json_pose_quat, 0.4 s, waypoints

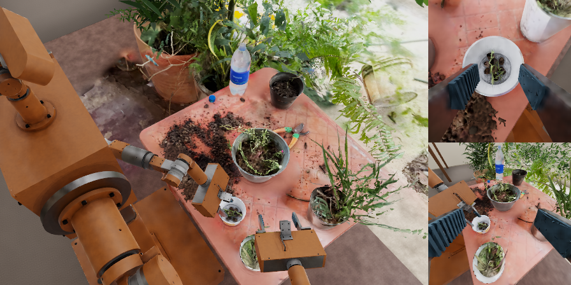R 386 -343 297, 44 75 -50, 86 -50 0, 88. L 339 -172 93, 27 -41 -87, -82 -58 2, 50. Camera 67 -482 1189, 30 43 -85, 82 -57 0
{"right": {"position": [0.386, -0.343, 0.297], "rotation": [0.247, -0.751, -0.433, -0.433], "gripper": 0.088}, "left": {"position": [0.339, -0.172, 0.093], "rotation": [0.126, 0.859, -0.443, 0.223], "gripper": 0.050}}

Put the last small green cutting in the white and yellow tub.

{"right": {"position": [0.386, -0.343, 0.296]}, "left": {"position": [0.334, -0.165, 0.114], "rotation": [0.127, 0.859, -0.443, 0.224], "gripper": 0.053}}
